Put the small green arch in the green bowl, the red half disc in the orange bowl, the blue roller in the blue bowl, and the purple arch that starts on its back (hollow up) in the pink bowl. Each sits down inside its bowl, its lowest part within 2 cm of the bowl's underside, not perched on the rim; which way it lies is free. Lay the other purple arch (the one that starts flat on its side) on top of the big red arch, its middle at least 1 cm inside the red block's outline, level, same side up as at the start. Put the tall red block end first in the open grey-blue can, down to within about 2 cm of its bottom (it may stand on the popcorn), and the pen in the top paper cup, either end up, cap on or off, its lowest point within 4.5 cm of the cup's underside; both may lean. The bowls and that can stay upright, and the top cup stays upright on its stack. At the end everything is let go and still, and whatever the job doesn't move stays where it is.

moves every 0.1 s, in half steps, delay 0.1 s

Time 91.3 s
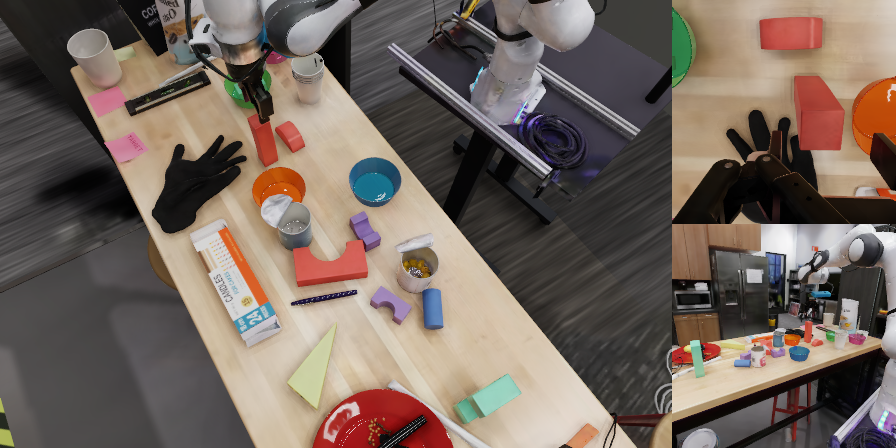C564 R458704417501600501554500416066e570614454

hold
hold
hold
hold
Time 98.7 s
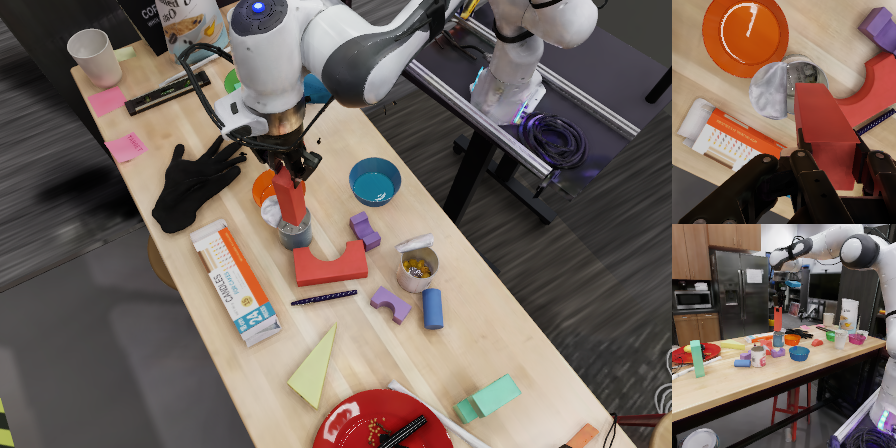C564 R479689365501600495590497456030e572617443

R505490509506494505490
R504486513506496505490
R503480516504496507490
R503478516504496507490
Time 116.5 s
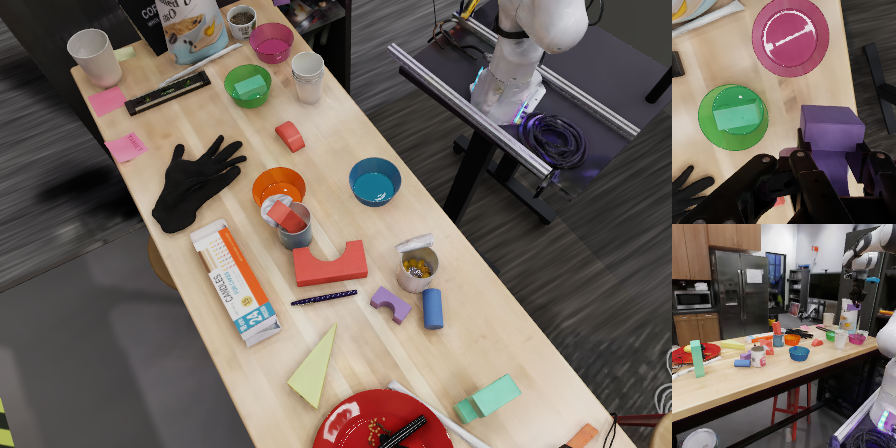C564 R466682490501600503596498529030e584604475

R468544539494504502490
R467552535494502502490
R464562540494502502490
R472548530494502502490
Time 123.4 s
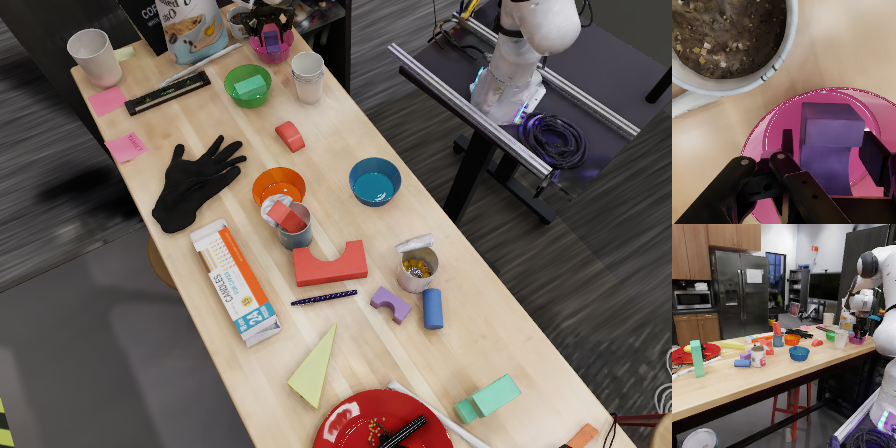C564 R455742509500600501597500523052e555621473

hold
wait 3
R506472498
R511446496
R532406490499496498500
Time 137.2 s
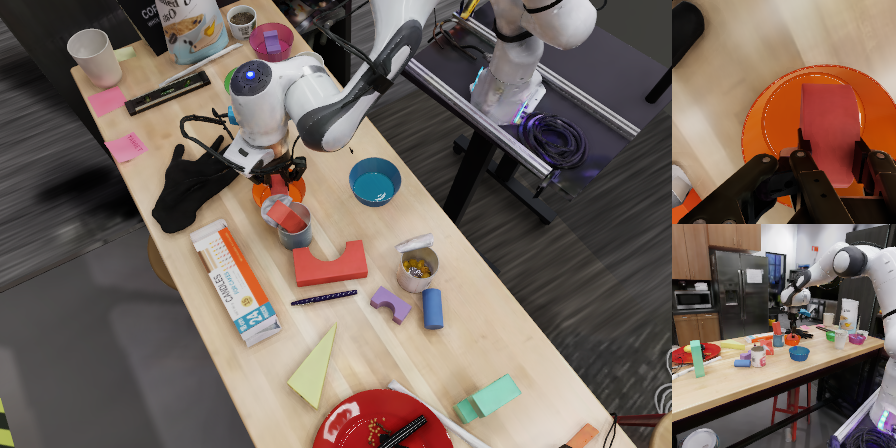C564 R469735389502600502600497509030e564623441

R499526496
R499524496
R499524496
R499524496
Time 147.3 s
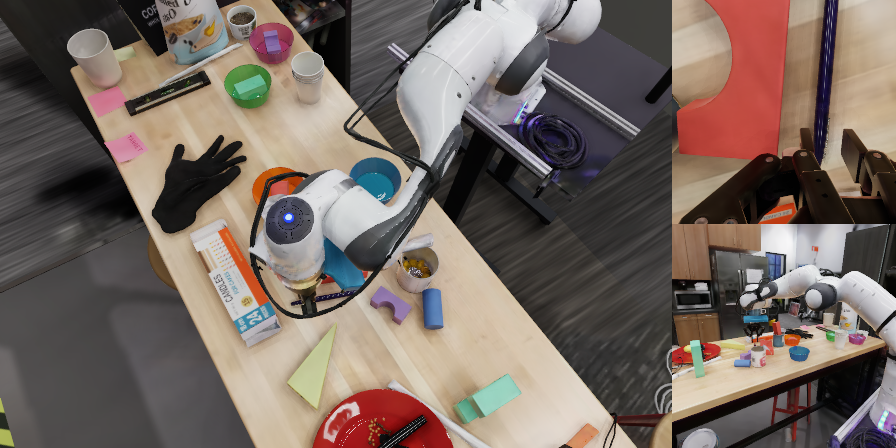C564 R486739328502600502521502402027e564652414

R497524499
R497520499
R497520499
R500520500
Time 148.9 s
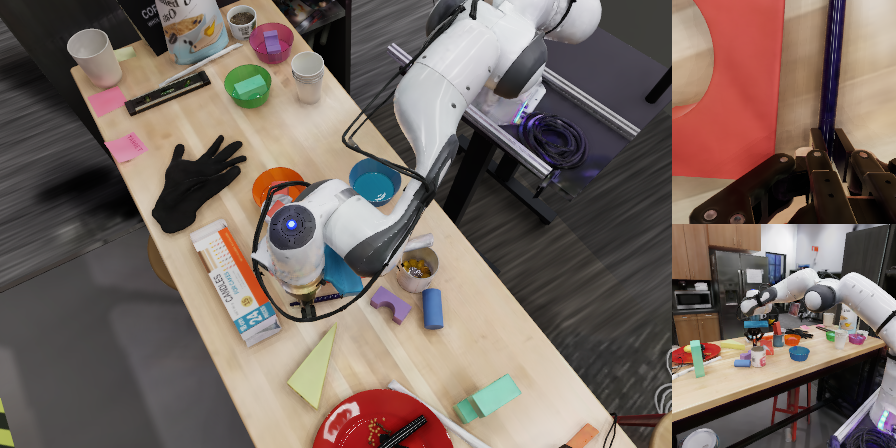C564 R485746327501600500520500402012e564654414

R503504503
R503504503
R503504503
R503504503
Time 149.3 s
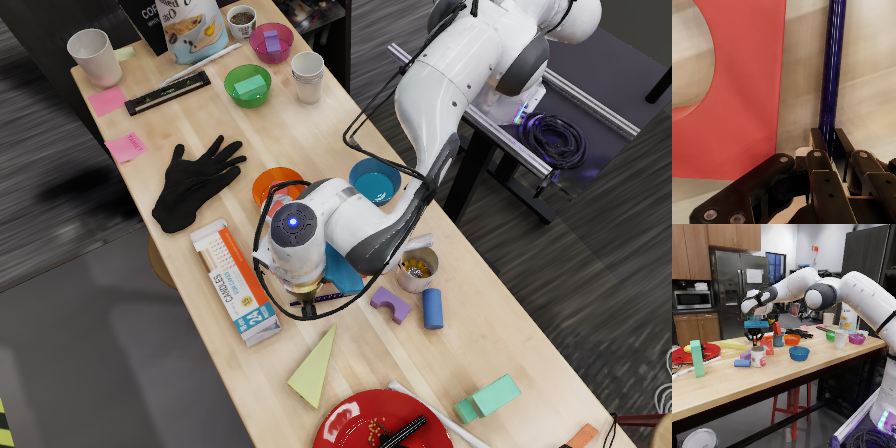C564 R486746327500600499520499402012e565652414

R503504503
R503504503
R503504503
R503504503
R503502503
R503502503
R503502503
R503502503
R501502504
R503502503
R504474507
R507446510
R510400512501498504490
R508354512500496506490
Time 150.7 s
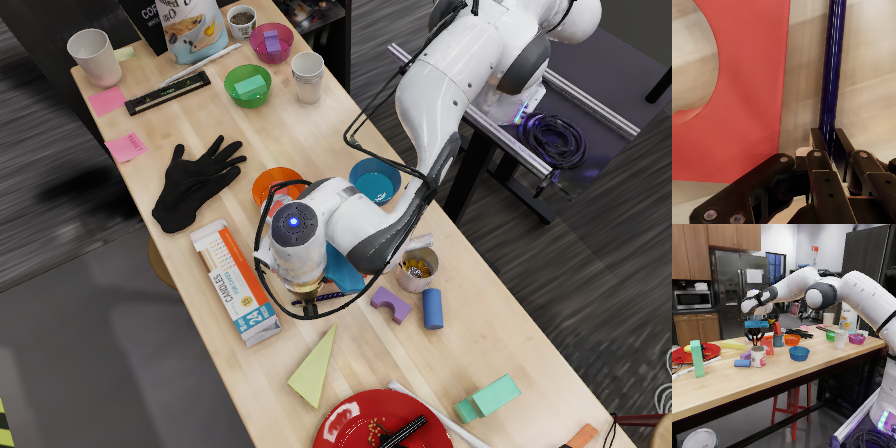C564 R487745328501600500521499402012e565651414

R503320522498490515490
R501354525498492515490
R500356535498488520490
R498364553497486524490
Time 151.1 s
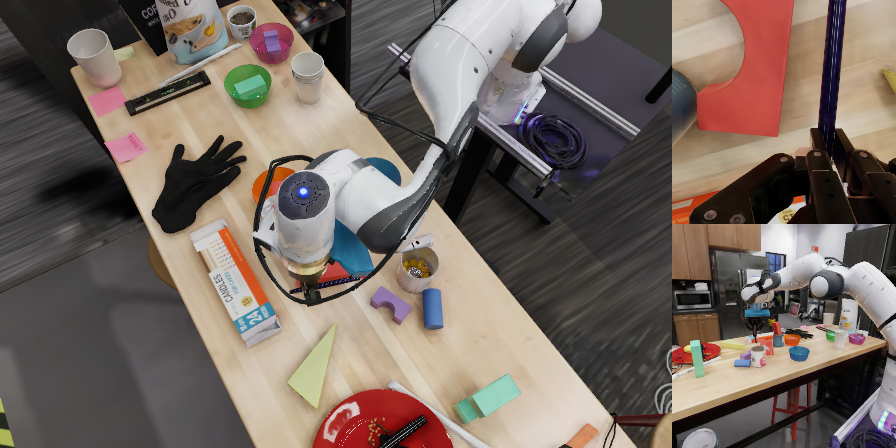C564 R487724329495600498526499403012e570638419

R491356566492482530490
R491352586489480533490
R495352604487480533490
R500364621487478531490
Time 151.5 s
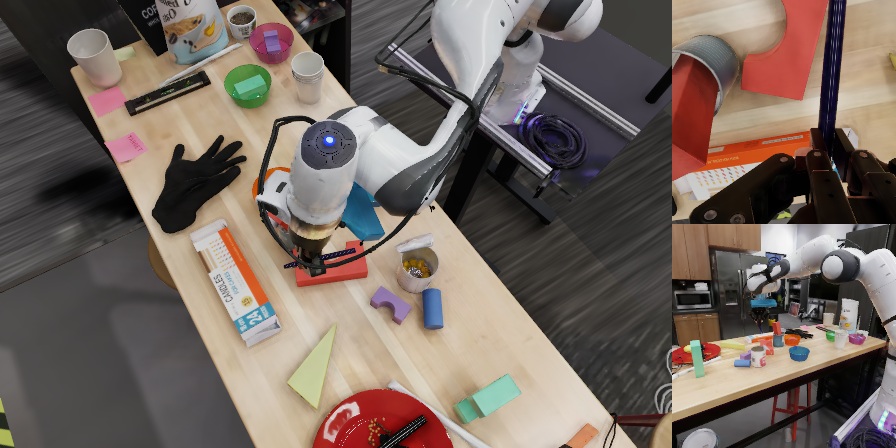C564 R485708336483598495533501406012e576626427

R503374633485478532490
R507394625486480529490
R508412615485482526490
R509422602486482523490
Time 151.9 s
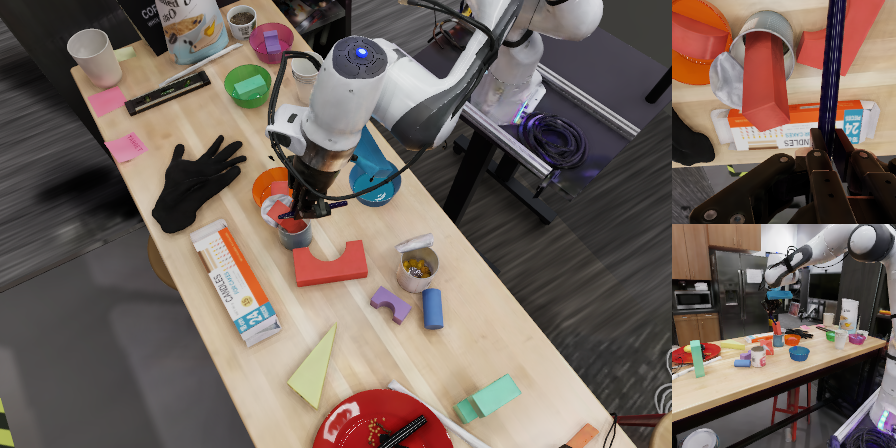C564 R483694354470595487542501409012e585611444

R505438570489488518490
R500440567489488518490
R492438569488488521490
R486434582486486523490
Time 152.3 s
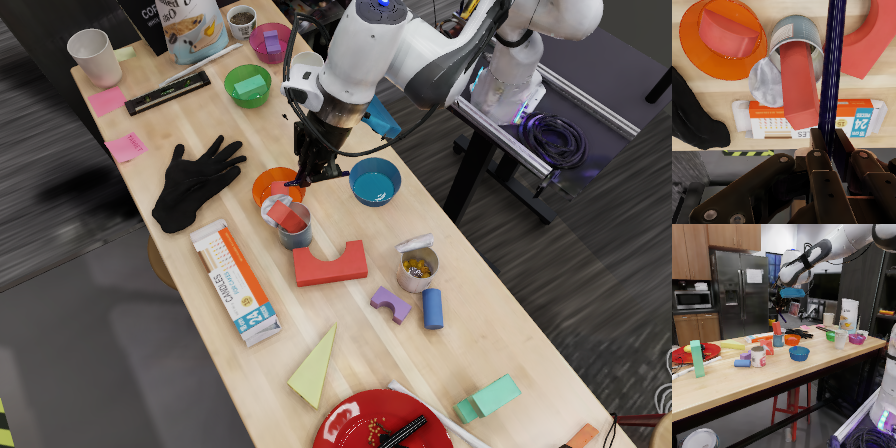C564 R485689366465592481549500413012e591604458

R483438568489490520490
R485438574488490521490
R486436576488488521490
R484436584486486523490
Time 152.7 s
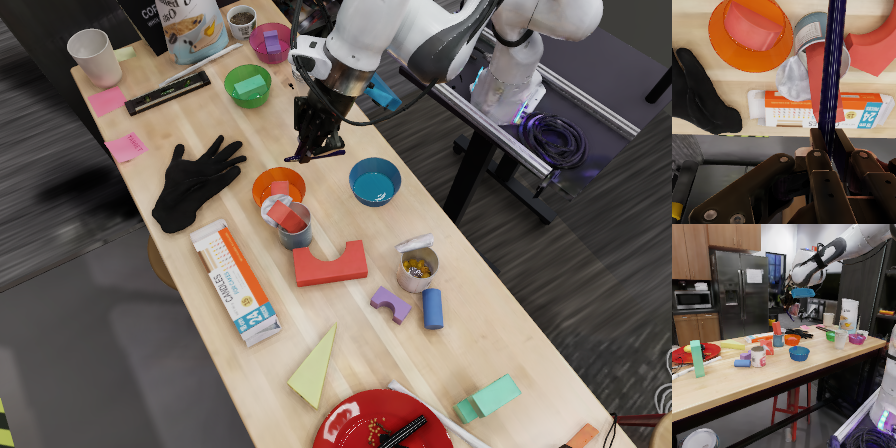C564 R484685376460588475553500415012e596602468

R484440570489490520490
R485440574488490521490
R484440578486490521490
R482440589484488524490
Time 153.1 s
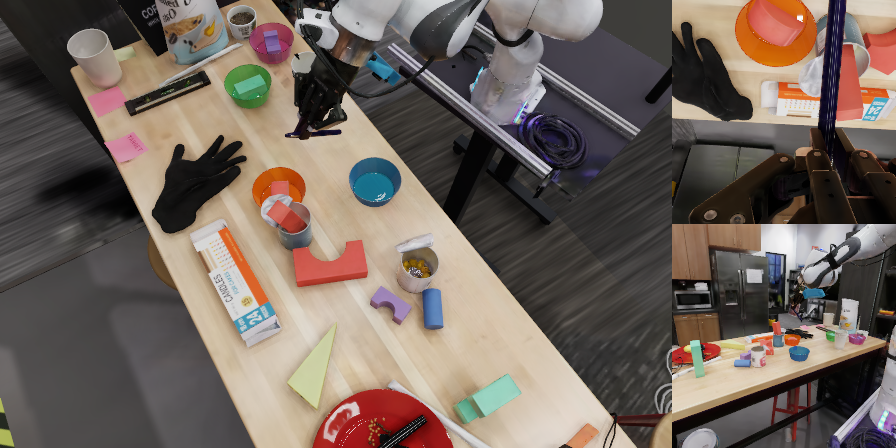C564 R484682387456584468558500419012e600601478

R483444572487490519490
R484444576487490519490
R484442578485490519490
R480442586481488520490
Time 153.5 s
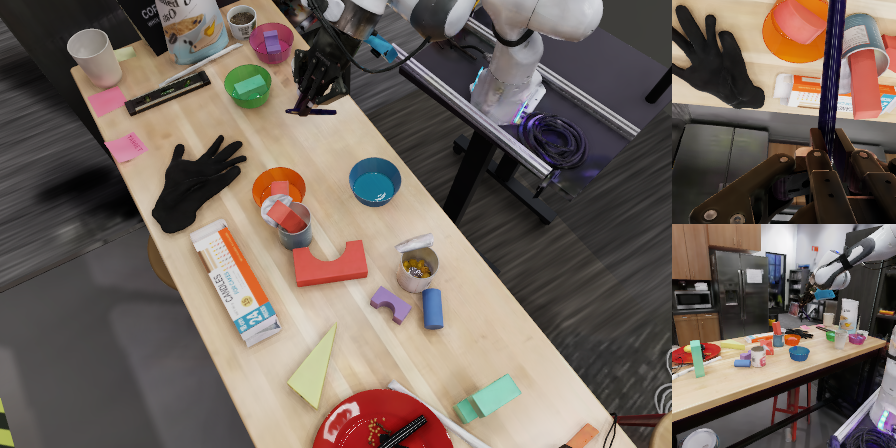C564 R483680399452579462563501422012e604602488

R483446568484490517490
R486448569483490518490
R485448572481488519490
R482448583479488519490
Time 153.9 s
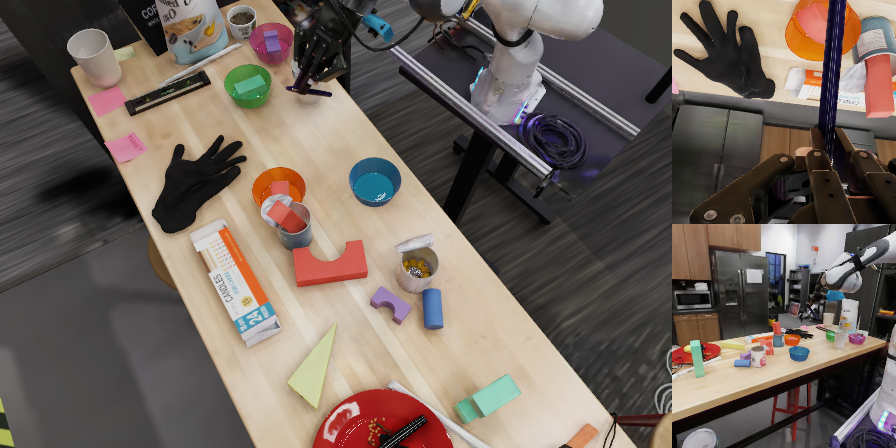C564 R482679411450574456567501426012e607604499

R481450569482490516490
R483450574482490516490
R482450577481488519490
R478452591479488521490
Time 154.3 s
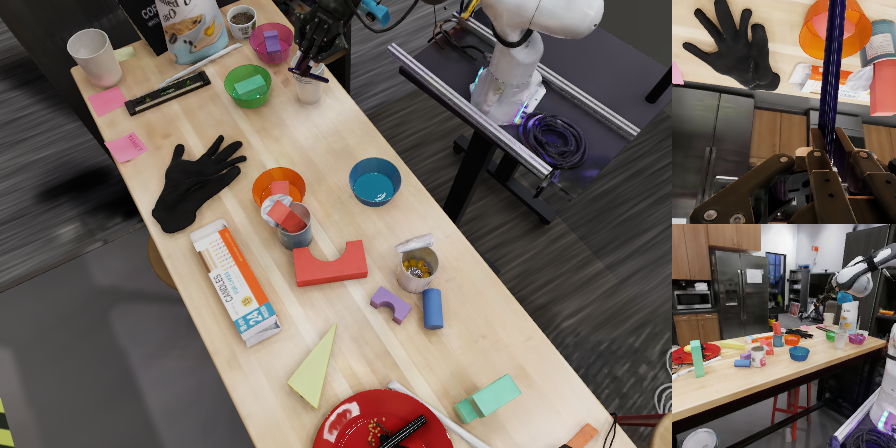C564 R482679423449568448572500430012e609610512

R477452576481492519490
R479456580481490519490
R478458584479490521490
R474464598479488521490
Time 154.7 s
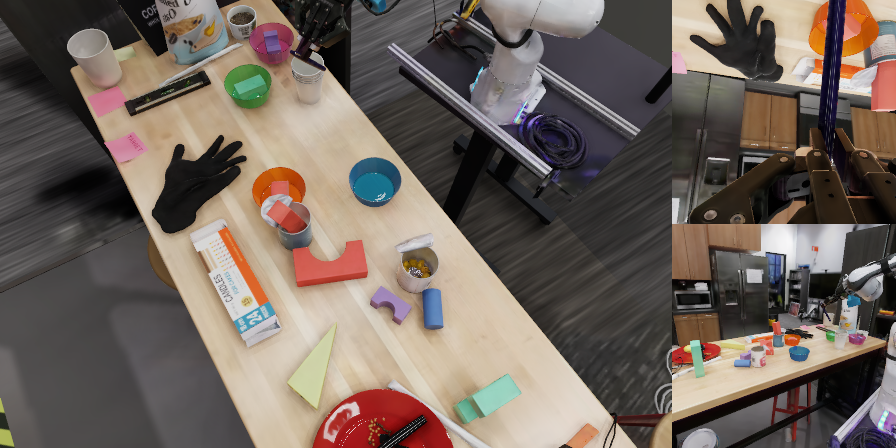C564 R482679432449562441575499434012e611616524

R475464583483492518490
R477470587483490518490
R478478591483490518490
R474486600483490518490
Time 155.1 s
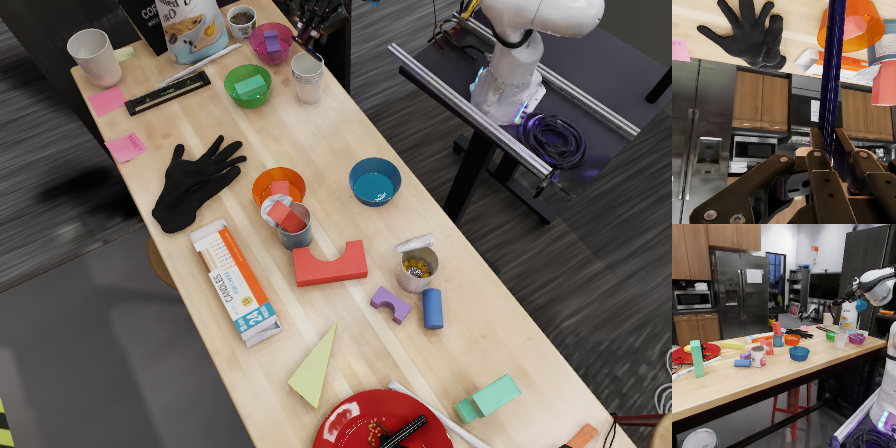C564 R482680442449555434578499438012e614627535

R473484590482492516490
R473490575484492515490
R473494563487494512490
R472500557489496512490
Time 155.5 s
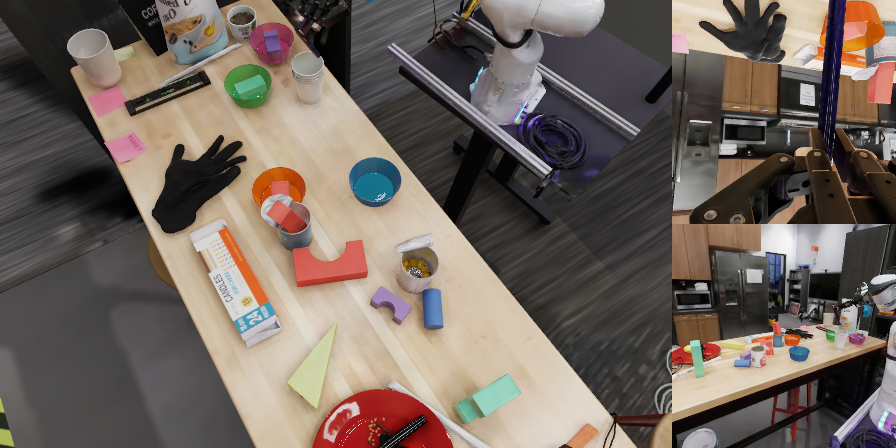C564 R482683450450547427582498443012e616639544

R468502554491498511490
R468500552493500511490
R468496552495502510490
R468494552496502508490
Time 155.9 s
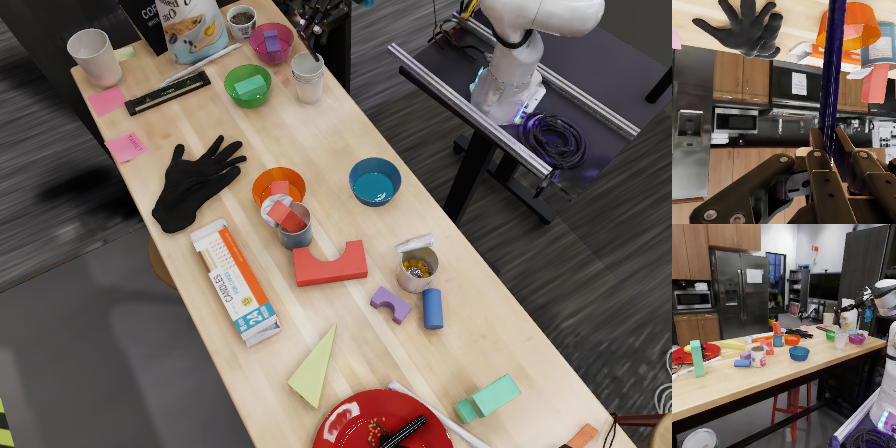C564 R482687452452543424584498446012e616646548

R466494552498504507490
R467496554498504507490
R465498555498504507490
R466494552498504507490
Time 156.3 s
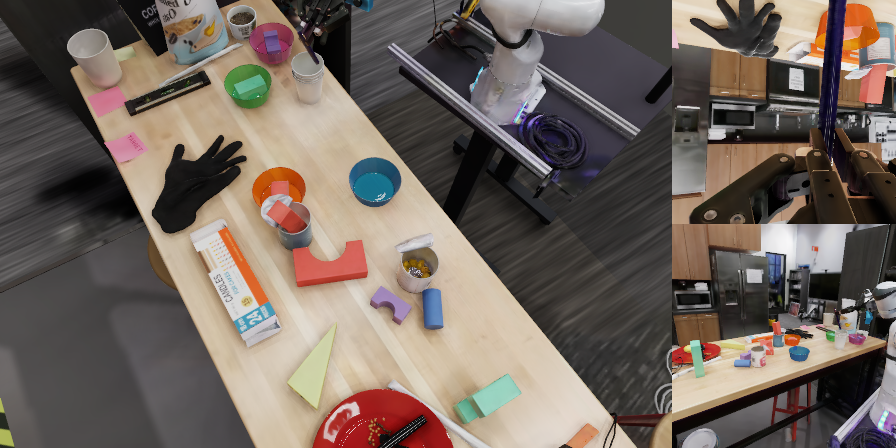C564 R482689453452541422585498447012e616649550

R465488550500504506490
R465484549500506506490
R465482549502506506490
R465484549502506506490
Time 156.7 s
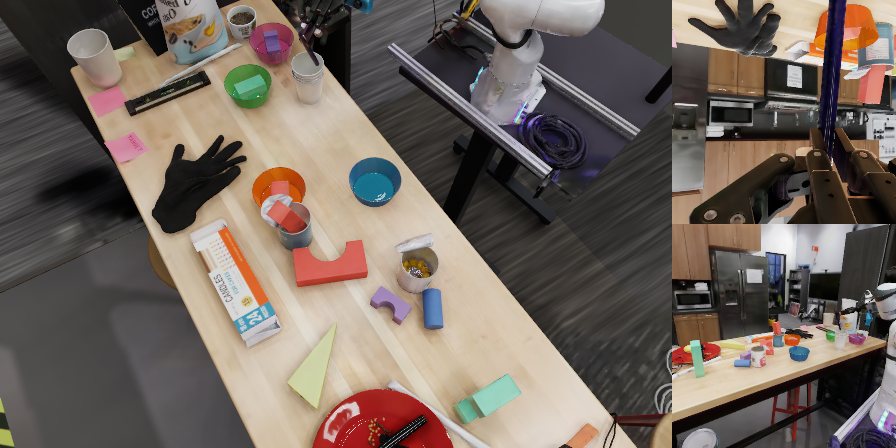C564 R483690453452540421585498447012e616651550

R465484549502506506490
R468486545501506504490
R477490534
R487494519
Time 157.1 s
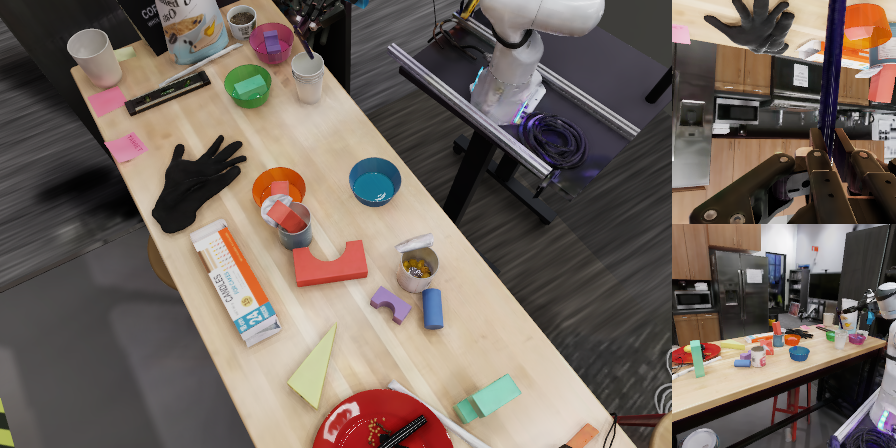C564 R479689458450539423584500446012e616652551

R495498506
hold
R503502495
R501502496
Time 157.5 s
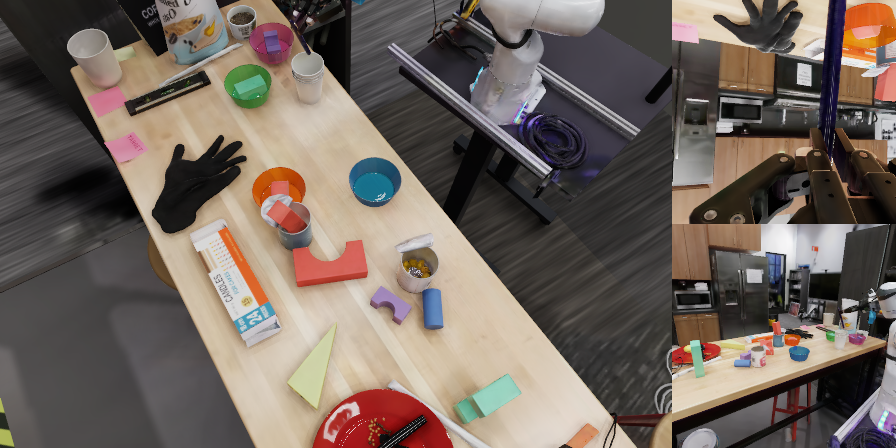C564 R478688460449539423584500445012e616652551

R501500496
R501500496
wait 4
R501528502
R501556504
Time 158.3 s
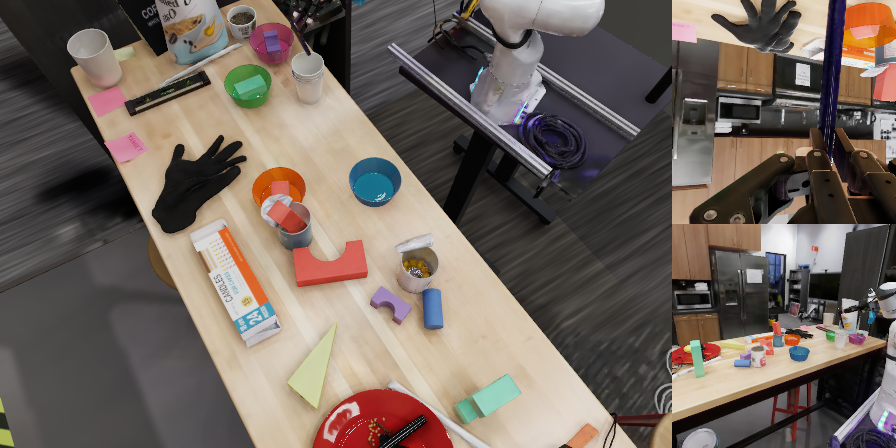C564 R478688459450539423584500445012e616653551

R501580504
R499582503
R497566499
R495550497
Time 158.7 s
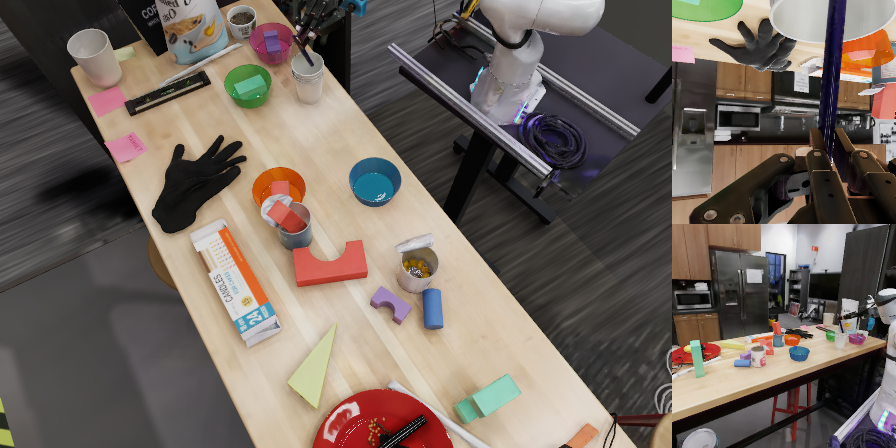C564 R479699460451541423584498446012e614654552

R496540499498500507490
R496532501498502507490
R494524502498502507490
R494518502498502507490
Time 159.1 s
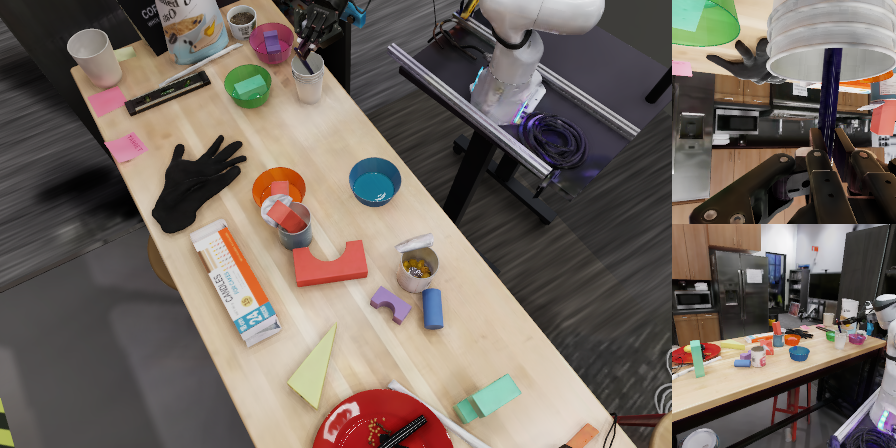C564 R479707460451541423584498446012e612657553

R494514502497502505490
R494514502497502505490
R494512502498502507490
R494512502500502506490
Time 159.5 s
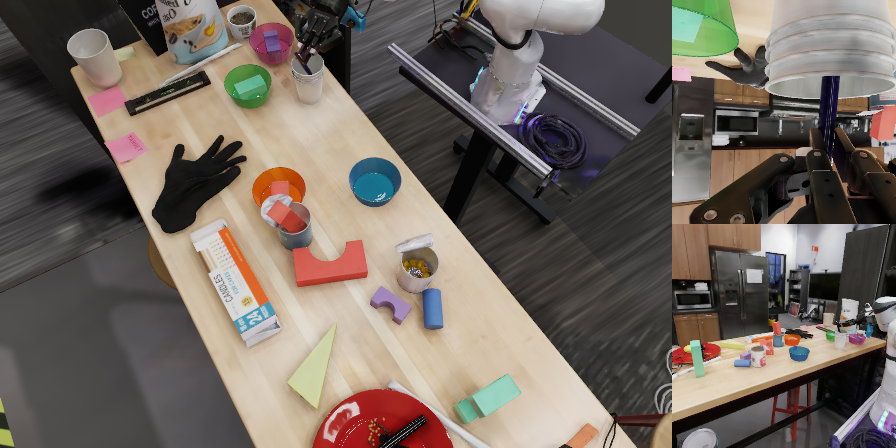C564 R479709459452541423584498446012e611658553

R492512502498502507490
R492506502498502507533
R492502502497502505533
R492498502497504505532
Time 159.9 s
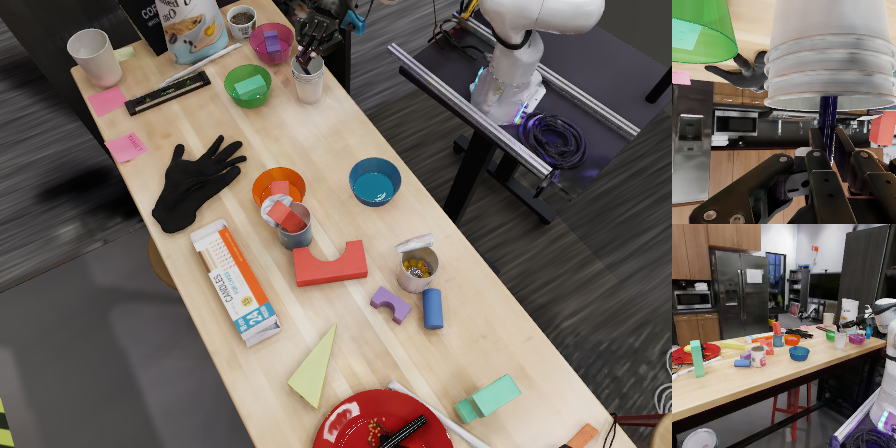C564 R479712459452541423584498446017e611659553

R493496504499504504524
R493498504499504504515
R493498504499502504506
R496500501
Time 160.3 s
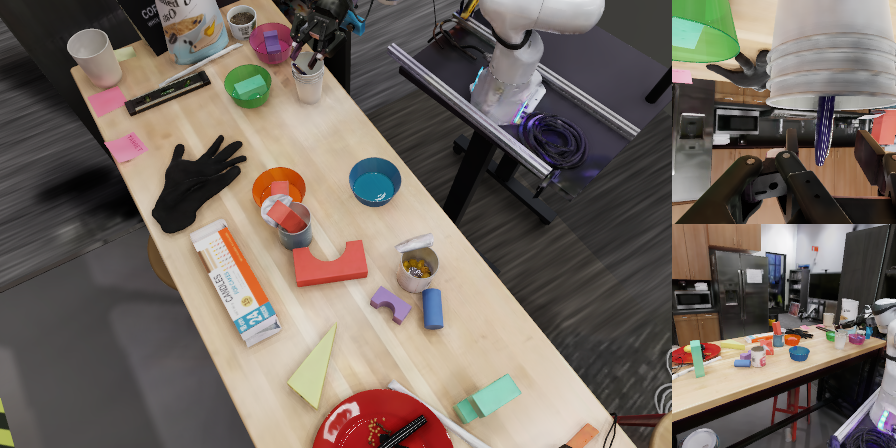C564 R479711459451540423584499446046e611659554

R498500501
hold
hold
hold
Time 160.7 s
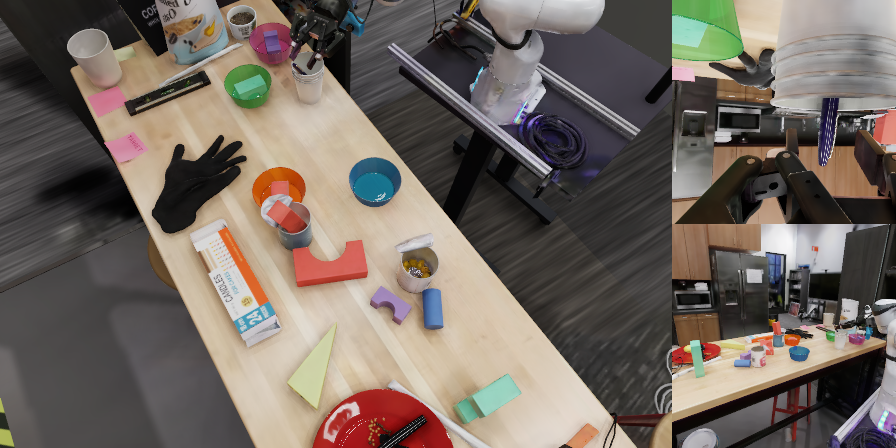C564 R478711460450539423584500445046e610660554

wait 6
R512486492504500499500
R524472482505502496500
R533470456512502492500
R539478436517502486500
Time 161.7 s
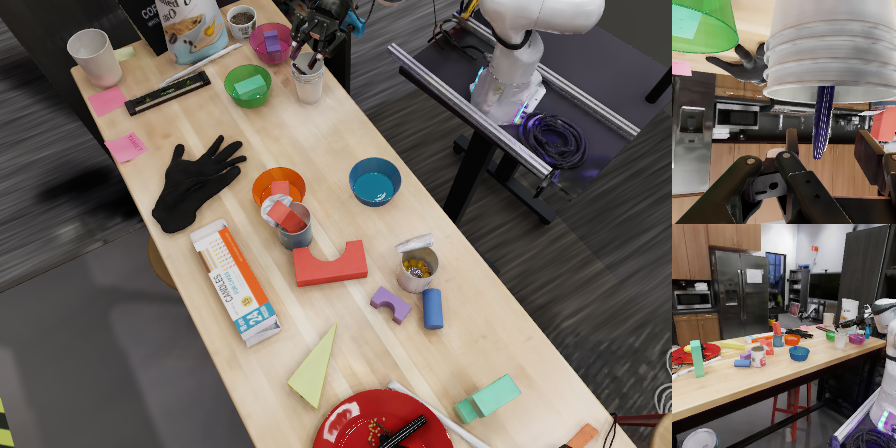C564 R480708457450538422584501446046e610657553

R541492422524504482500
R530508442522504483500
R527516437523506480540
R526520434525506480540
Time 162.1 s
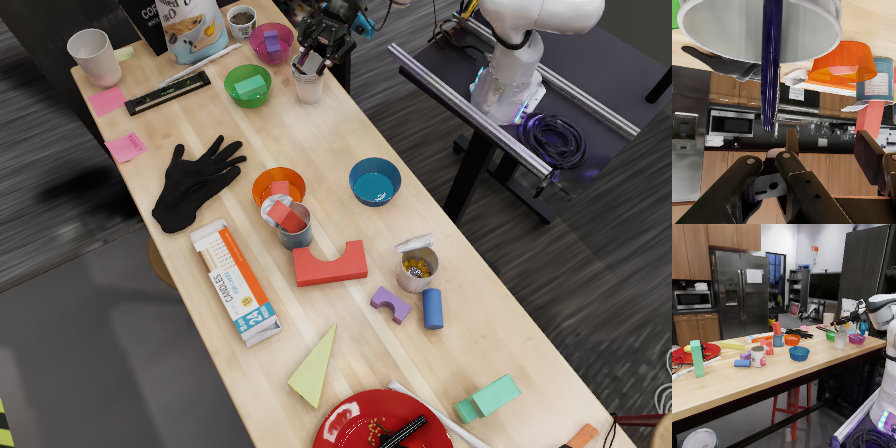C564 R484705447451544424585502447047e608648549

R528518422525506478540
R522518441521506481531
R521522439524506482522
R522524437524508482514
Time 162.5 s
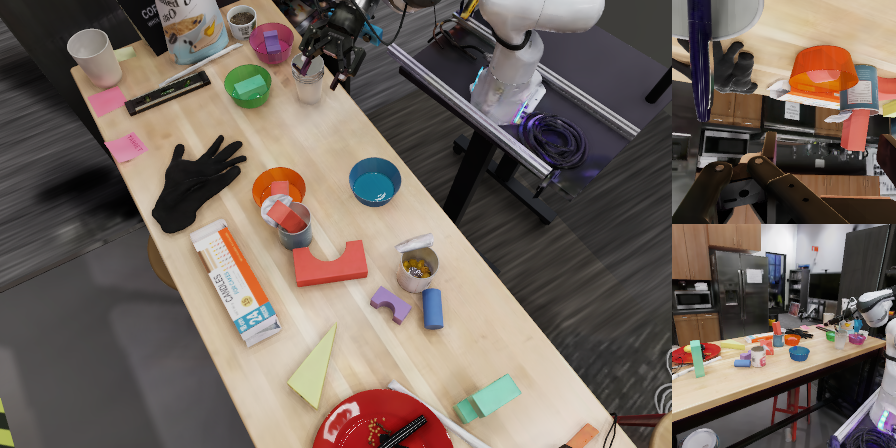C564 R488705436454552428585501447078e603635542

R527522425525508480505
R522522441522508483500
R520526437522508483500
R522526435524510482500
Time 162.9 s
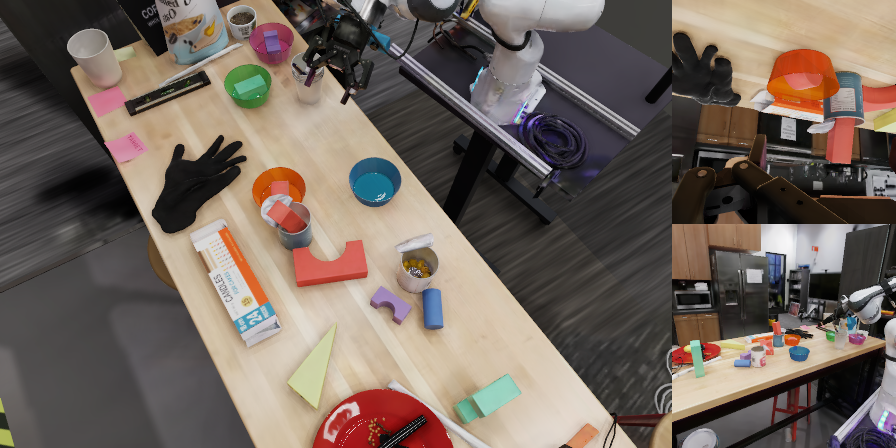C564 R492705425457560433585501447088e598624531

R526524423524510482500
R517522440521508485500
R516526436522508485500
R515526433522510485500
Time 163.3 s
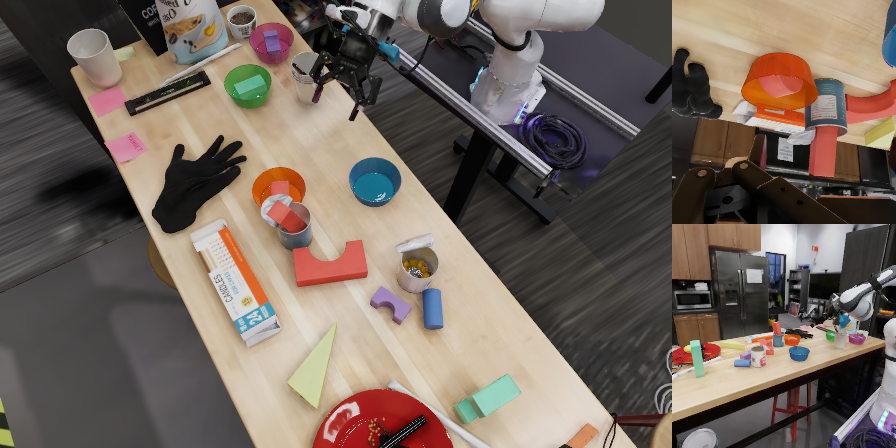C564 R497706415461568438585501447088e596615519

R519522419522510483500
R513522435521508485500
R515526433522508483500
R516528430523508480500
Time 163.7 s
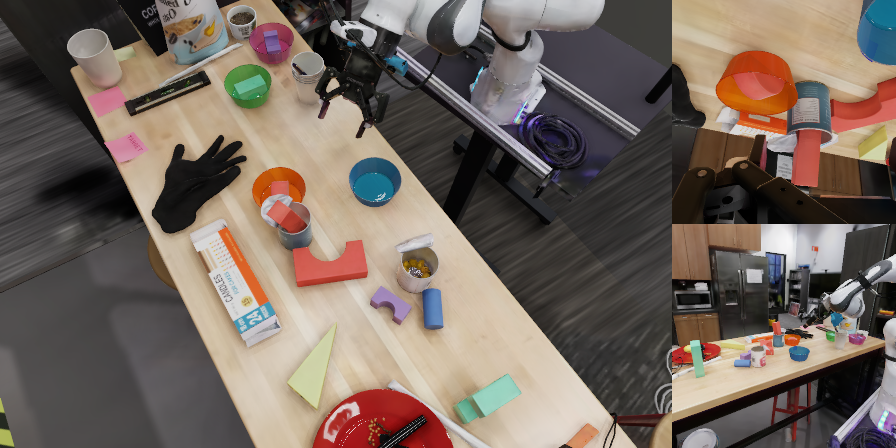C564 R501706405463573443584502446088e595608507

R521526418523510480500
R516524436520508483500
R517528432522510483500
R519530431523510480500
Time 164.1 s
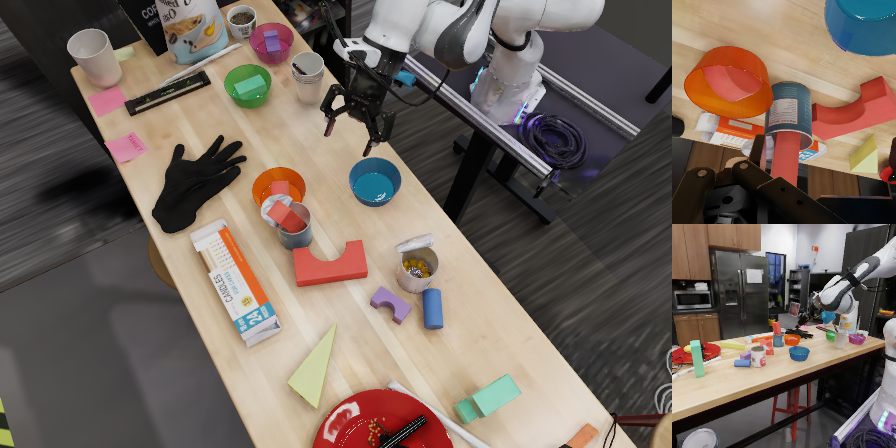C564 R504707394466579449584502446088e595604495

R523528420525510480500
R516526436520510483500
R517530434520510483500
R520534429522510483500
